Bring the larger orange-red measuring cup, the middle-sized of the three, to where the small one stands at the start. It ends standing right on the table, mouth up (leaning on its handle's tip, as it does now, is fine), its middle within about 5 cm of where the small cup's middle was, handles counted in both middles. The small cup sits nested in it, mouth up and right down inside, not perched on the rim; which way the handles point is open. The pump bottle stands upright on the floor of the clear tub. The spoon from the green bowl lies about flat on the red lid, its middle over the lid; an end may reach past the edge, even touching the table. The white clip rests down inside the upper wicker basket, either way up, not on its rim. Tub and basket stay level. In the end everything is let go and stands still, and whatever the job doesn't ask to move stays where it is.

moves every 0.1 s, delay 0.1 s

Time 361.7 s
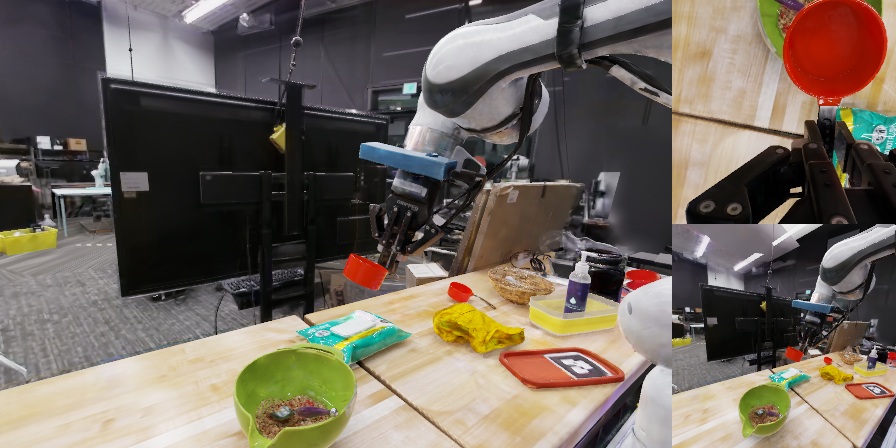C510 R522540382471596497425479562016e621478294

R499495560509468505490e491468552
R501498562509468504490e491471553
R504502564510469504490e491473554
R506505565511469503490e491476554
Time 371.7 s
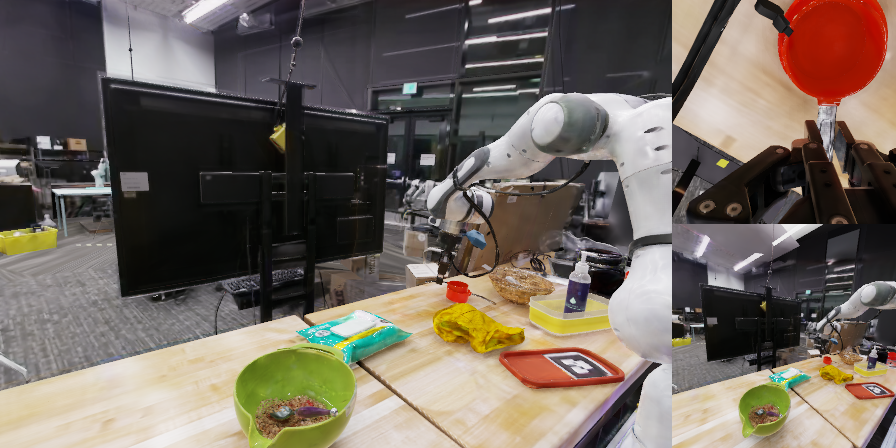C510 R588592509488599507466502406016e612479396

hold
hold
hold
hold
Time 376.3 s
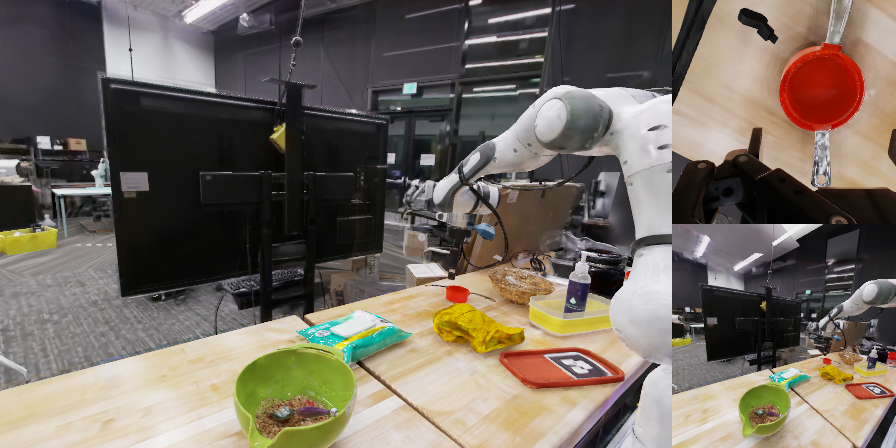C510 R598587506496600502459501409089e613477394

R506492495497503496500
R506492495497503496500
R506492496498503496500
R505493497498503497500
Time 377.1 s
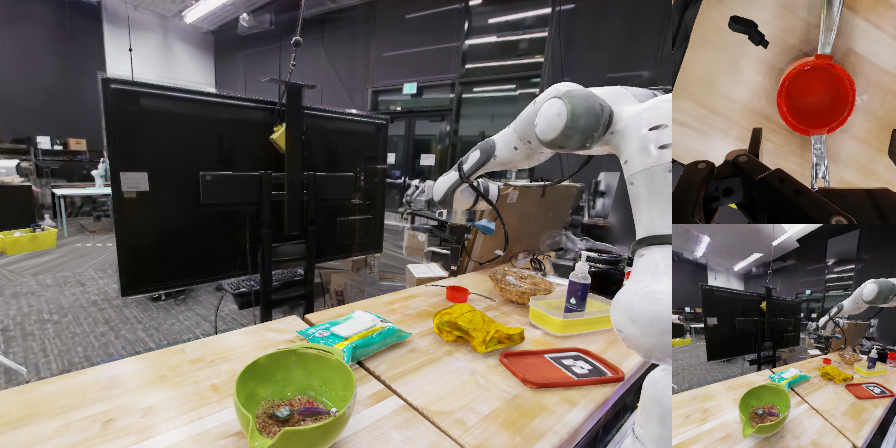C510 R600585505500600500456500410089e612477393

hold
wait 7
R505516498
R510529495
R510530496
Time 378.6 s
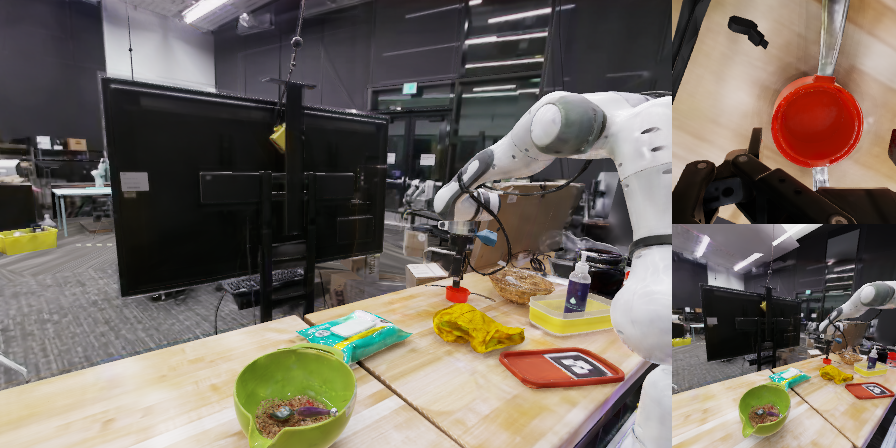C510 R602594503501600497455498411089e612479396

R501519504503498502500
R501519504503498502500
R501519503503498502500
R501518502502498502500
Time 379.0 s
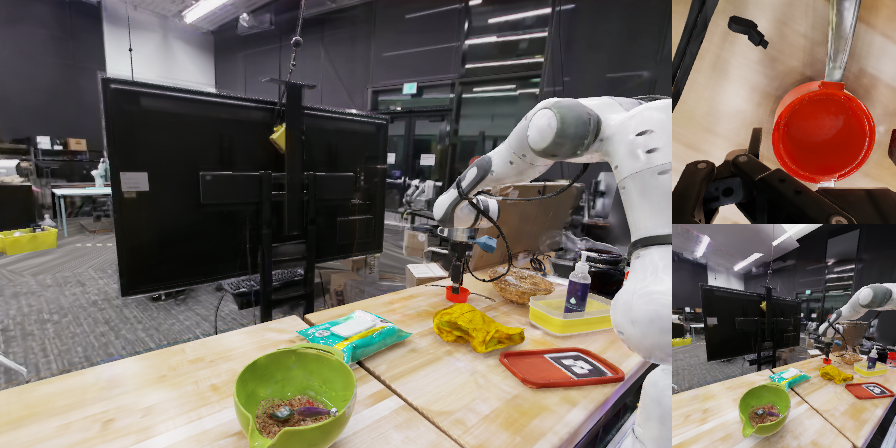C510 R602599503501600498455499411089e612480398

R501514502502498502500
R500510503502498502500
R500506504503498502460
R500503504503498502460
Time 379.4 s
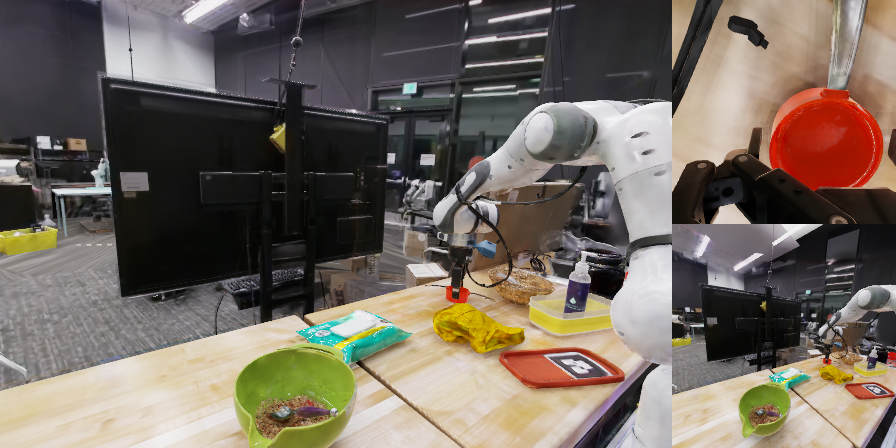C510 R602603503502600497455498411087e611482399

R500503504503498502460
R500503503503498502460
R500503503502498502460
R500503502502499502460
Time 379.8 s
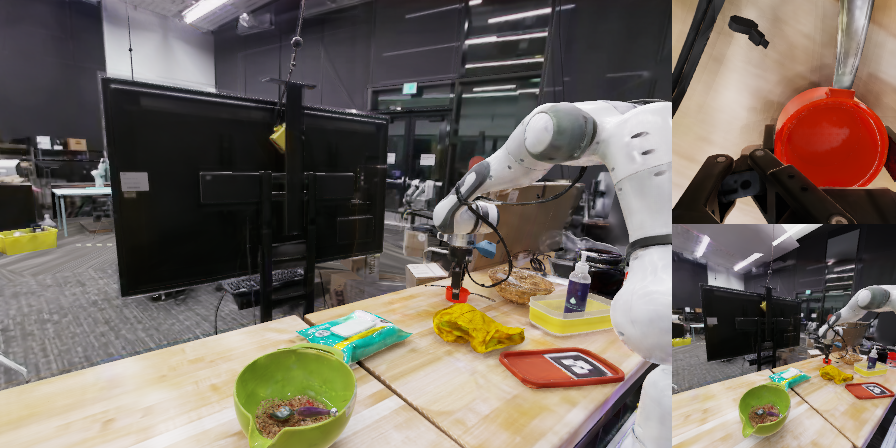C510 R602603503502600498455499411073e611482399

R500503501501499502460
R500503500
R500503499
R500503498
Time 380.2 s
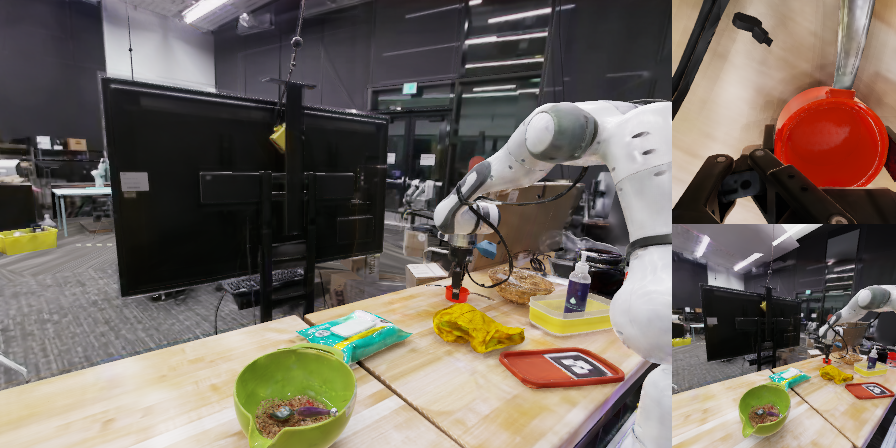C510 R602603504500600500456500410073e612482399

R500503498
R500483498
R500463498
R500443498
R499427497
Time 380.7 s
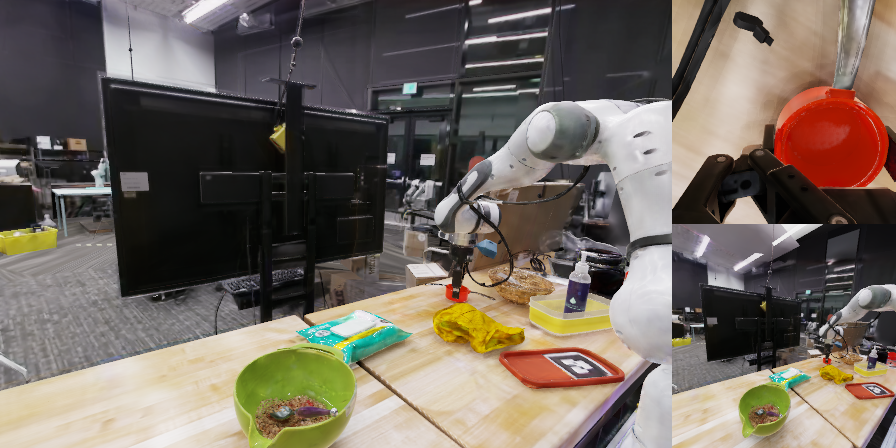C510 R603600505500600501456501410073e612481398

R499438495
R499456494
R500477493
R501489494497501499490
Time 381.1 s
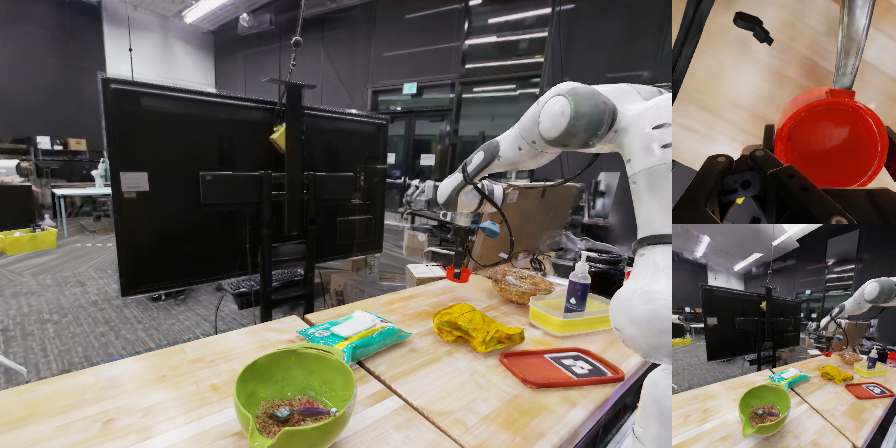C510 R602585505499600502456502410073e613476392

R501494496497501499490
R501495498
R501496500
R501497501
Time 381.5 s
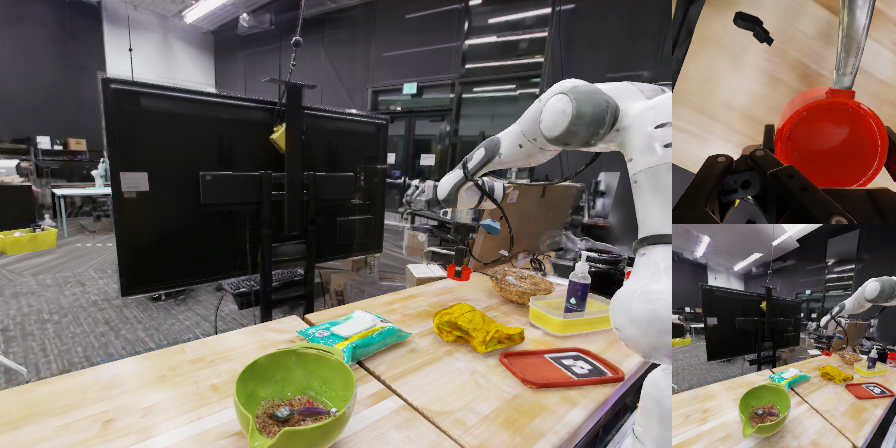C510 R602584504499600500456499410073e613476392

hold
hold
hold
hold
hold
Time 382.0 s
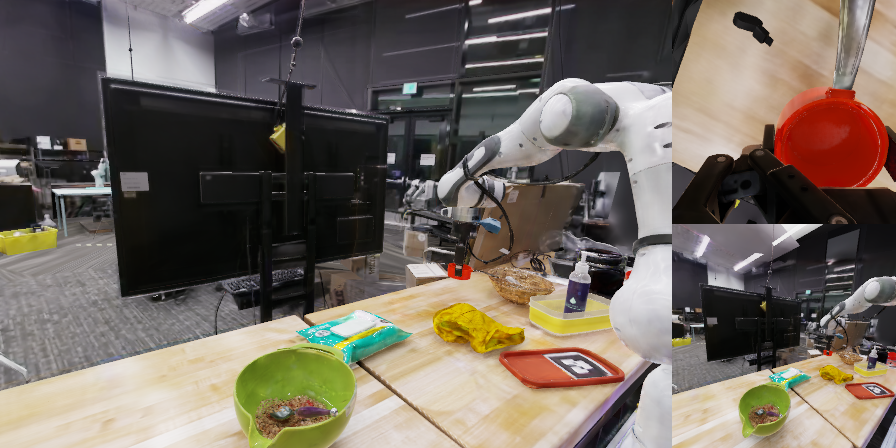C510 R602583504499600500456499410073e613476392

hold
hold
hold
hold
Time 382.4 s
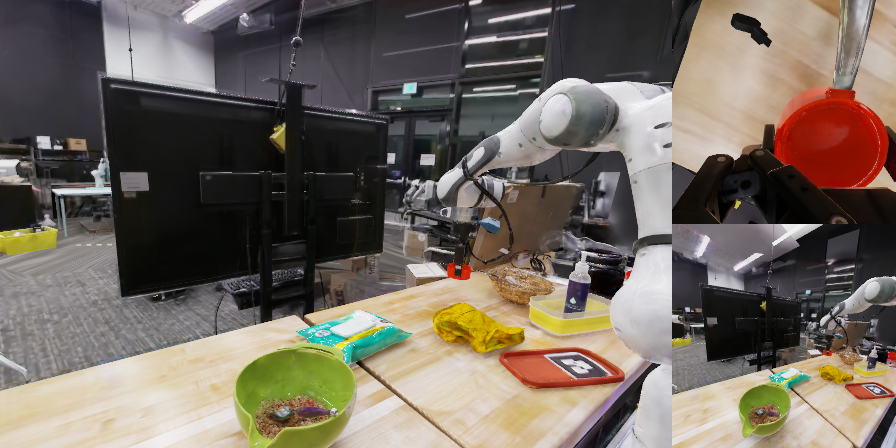C510 R602583504500600500456500410073e613476392

hold
R494500498500498500490e499499498
R478498492500493500490e494496493
R454494481500486500490e489492486
R427489465500476501490e483486475
R403483445500467501490e481480462
R388479422500459501490e481475449
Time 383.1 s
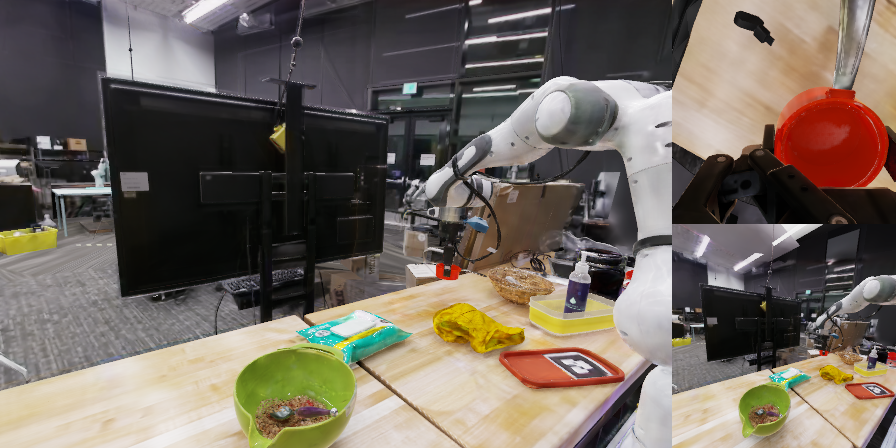C510 R588582500500600500467500405073e609475389

R420482434500468501490e490478456
R420481419500464501490e495476450
R419481401500457501490e501476443
R408481374500447501490e506475434
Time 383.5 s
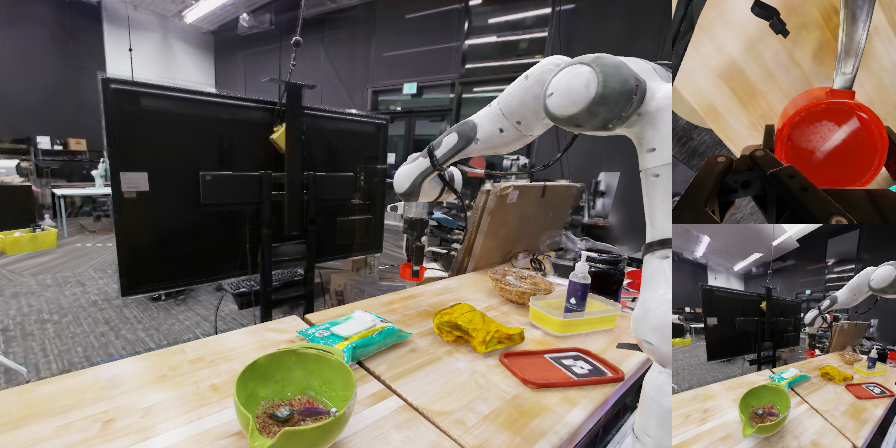C510 R559578483500600499497499400073e603470380

R432485397500459501490e509480446
R438485382500456502490e518480443
R450487370500450502490e529482443
R470491401500461502490e527486456
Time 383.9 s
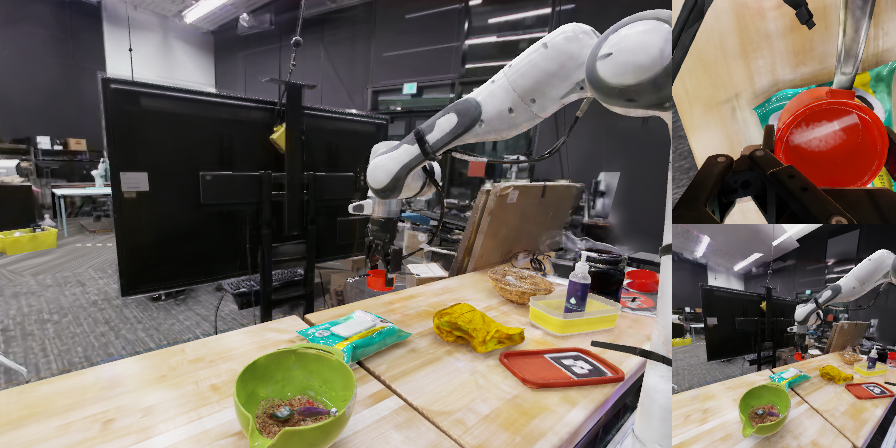C510 R529573447501600498546498411073e602465364

R472491382501456502490e535488454
R481493370501450502490e544490455
R490495400501460502490e538492466
R497496388501456503490e547494468
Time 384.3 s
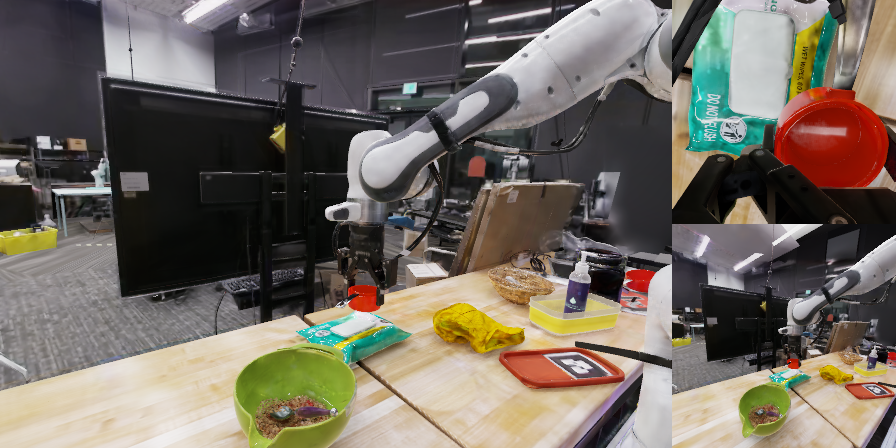C510 R517572416502600498576497435073e608462353

R508498385501452503490e554497473
R518501375500446503490e561499477
R528503375501446504490e566502484
R536504388501449504490e566505492
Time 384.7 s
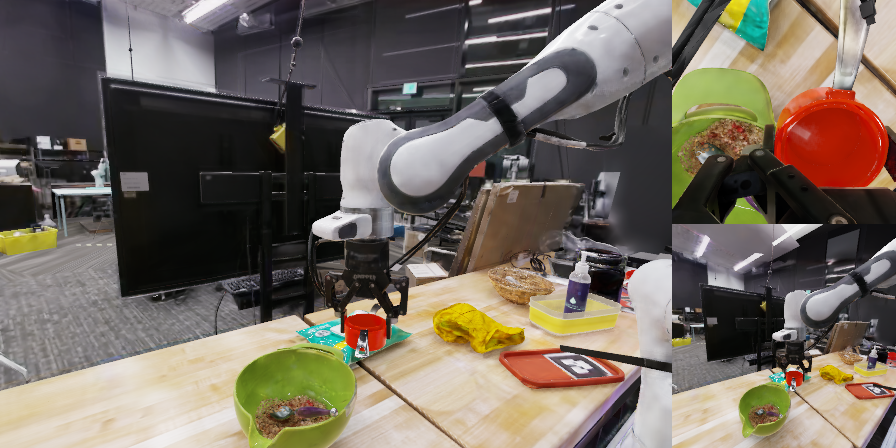C510 R515572375504600498598496482073e620460346

R540504409501455505490e563507499
R538505431500461505490e555508504
R531504452500469505490e545508506
R522503471499478505490e533507505
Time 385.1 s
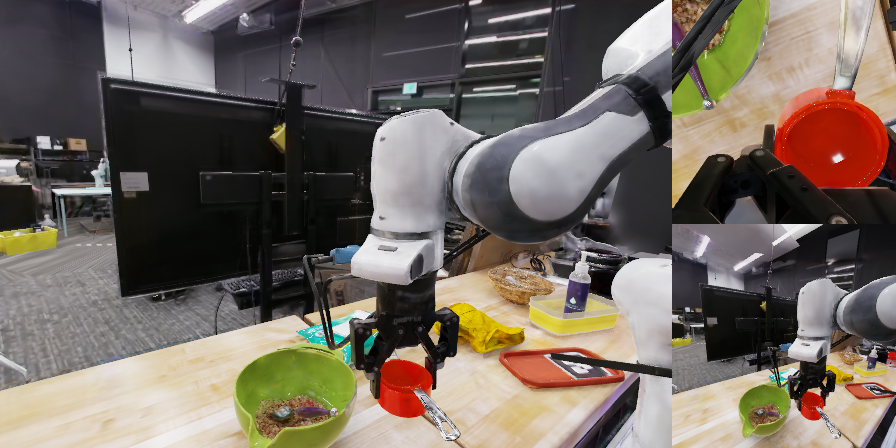C510 R525573345504600500597496525073e633461345

R512502486499487505490e523505503
R504501496499492505490
R500500500499495505490
R498500501499496504490
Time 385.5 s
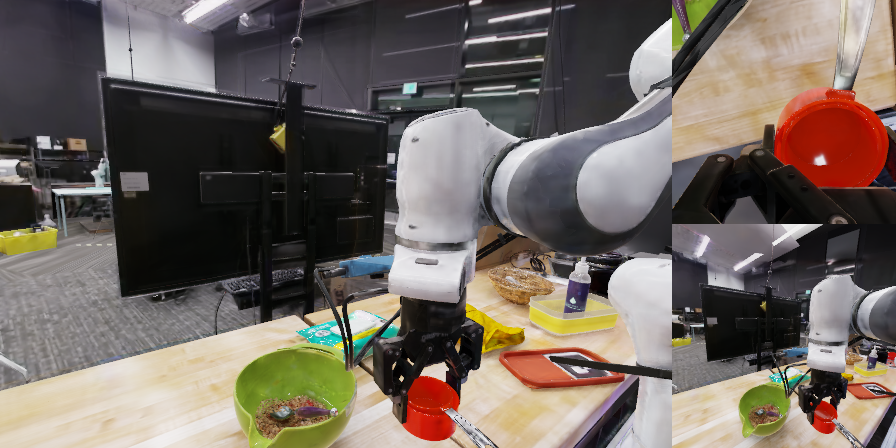C510 R530574340504600501593496536073e638462346

R498500501499496504490
R498500501499497504490
R499500501499497503490
hold
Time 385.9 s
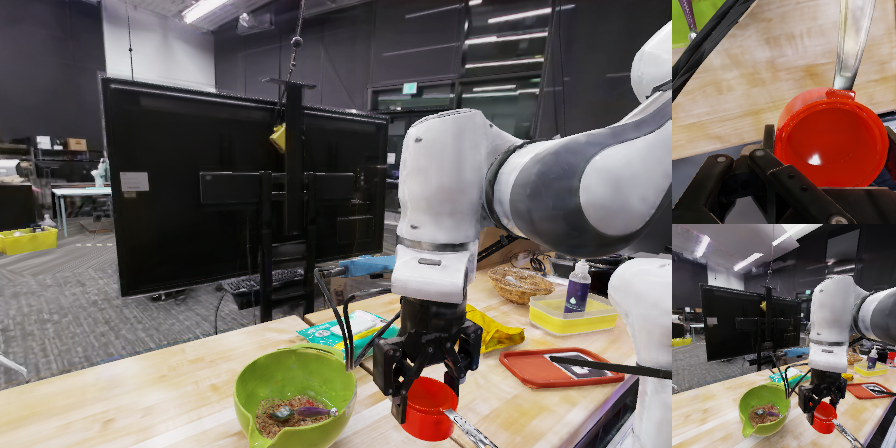C510 R530574340502600500592498538073e639463346

hold
hold
hold
hold
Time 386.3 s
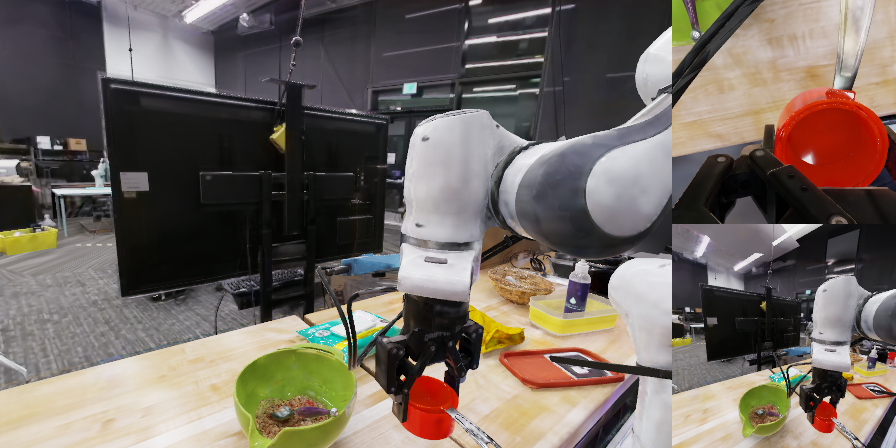C510 R530574340500600500592500540073e641463346

hold
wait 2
R499512498
R499524499
R499535499
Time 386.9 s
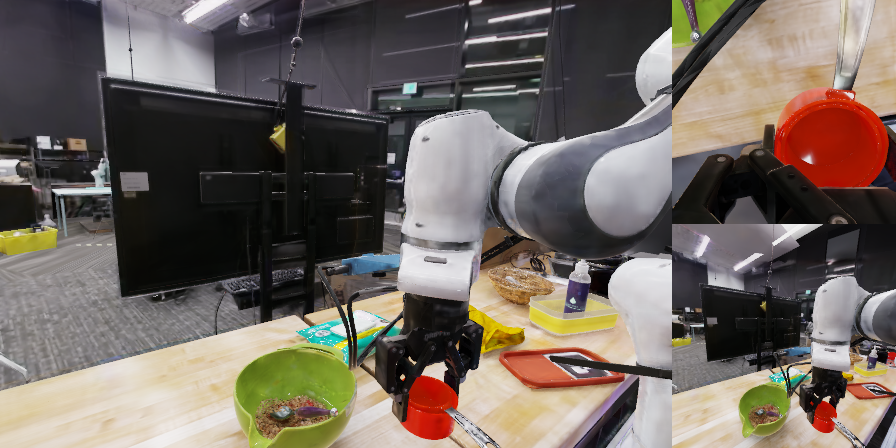C510 R530574340500600500592500540073e641463346

R500541499
R499543499
R499543499
R498543499
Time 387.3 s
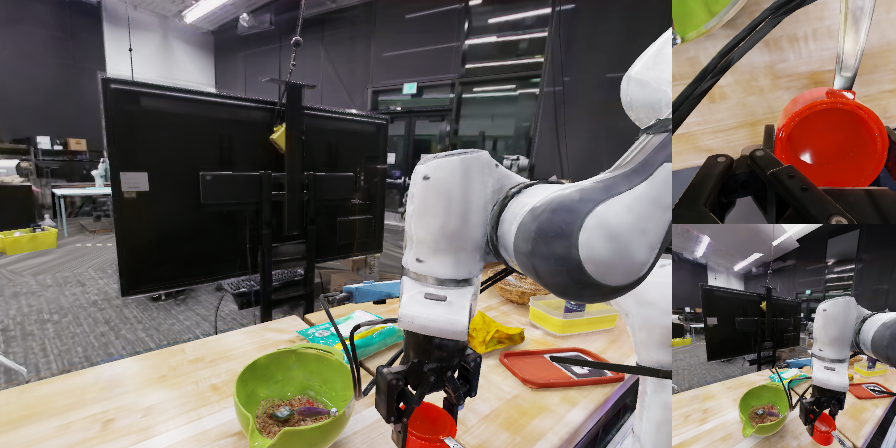C510 R530585340499600500592501539073e635462346

R498543499
R498535499
R498528499
R497519499
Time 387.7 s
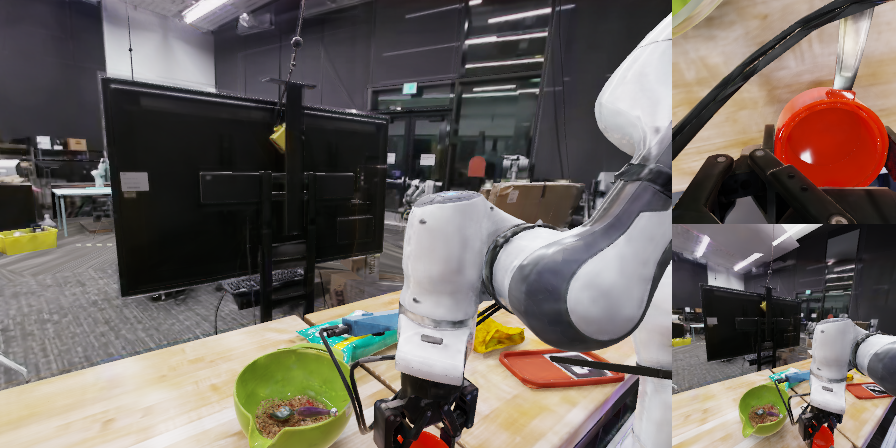C510 R530596340499600500592501539073e626461345

R497513499
R498508499
R498505499
R499503499500500500516
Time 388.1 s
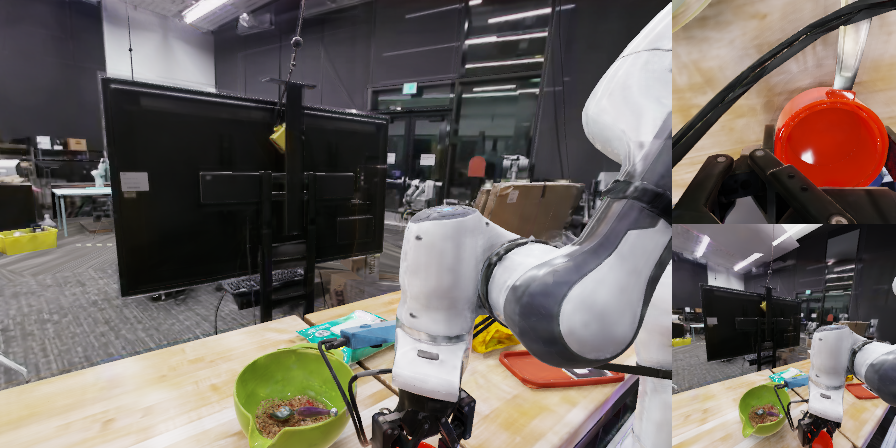C510 R530600340500600500592500539073e622460345

R499503499500500500516
R499503499500500500516
R500503499500500499510
R500503499
